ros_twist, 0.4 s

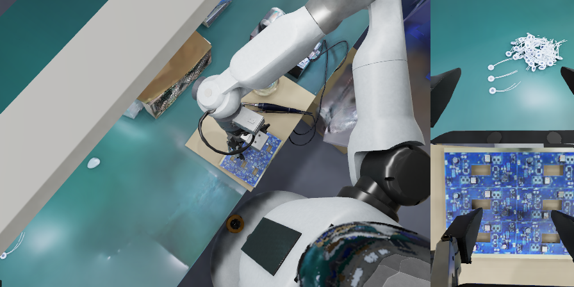R 244 -194 41, -37 -3 -93, -6 100 -1, 69. L 541 461 226, 76 -29 -58, -36 -93 -2, 98. Camera 192 42 1032, 14 -18 -97, -80 -61 0

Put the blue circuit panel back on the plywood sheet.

right_twist: {linear: {x: 0.073, y: -0.015, z: 0.155}, angular: {x: -0.01, y: -0.24, z: -0.32}}
right_gripper: {position: 0.070}
left_twist: {linear: {x: 0.000, y: 0.000, z: 0.000}, angular: {x: 0.00, y: 0.00, z: 0.00}}
left_gripper: {position: 0.098}
